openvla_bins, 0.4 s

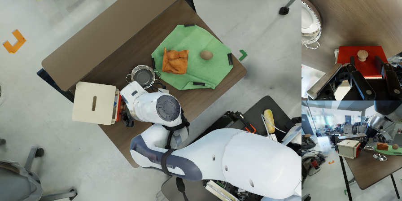R -106 27 930, -44 2 90, -11 99 -7, 47. Camera 1003, 0 -8 -100

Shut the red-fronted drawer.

119 127 128 128 128 128 137
